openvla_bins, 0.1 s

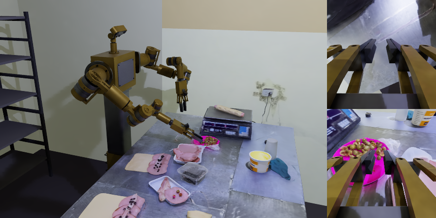R 251 206 1958, 86 50 6, -14 35 -93, 18. L 153 4 2225, 10 97 23, -74 23 -63, 22. Camera 914, 0 -94 -34

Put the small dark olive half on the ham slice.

128 128 128 128 128 128 47 128 128 128 128 128 128 66
